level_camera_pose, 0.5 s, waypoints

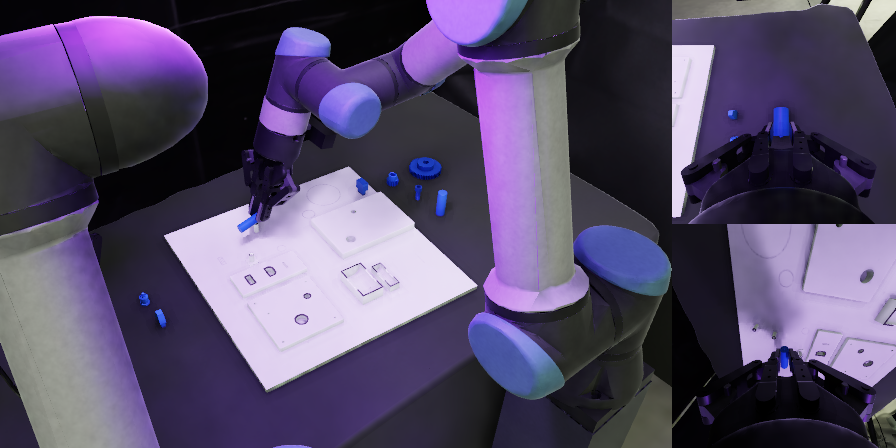R -128 758 923, -28 94 -16, 65 6 -76, 13. L -382 762 718, 25 88 -40, -85 0 -52, 26. Camera 835, 0 65 76, 100 0 0
R468690481472594484565506424013 L404691430525588460415500448026

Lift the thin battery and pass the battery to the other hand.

R451687475457589483537501407000 L404690430525588460415500447027
